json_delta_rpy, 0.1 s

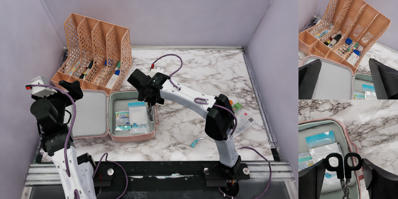R 317 30 139, 56 -8 -82, -15 -99 0, 63. L 267 361 310, 99 12 -6, 13 -91 40, 89. Camera -172 50 968, 50 -1 -87, -1 -100 1

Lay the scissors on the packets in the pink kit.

{"right": {"position": {"x": -1.4, "y": 13.9, "z": -0.1}, "rotation": {"roll": 0.0, "pitch": 0.0, "yaw": 2.4}, "grip": 0.59}}
